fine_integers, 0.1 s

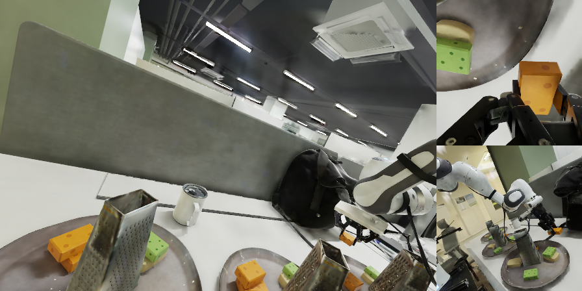R 617 -323 91, 8 -35 -93, 96 27 -2, 41. Camera 312 513 346, 88 -45 -16, -37 -86 36
61671,-32302,9111,17093,22634,-3414,4089

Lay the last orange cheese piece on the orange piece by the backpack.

58295,-28323,9923,17736,22211,-3402,35
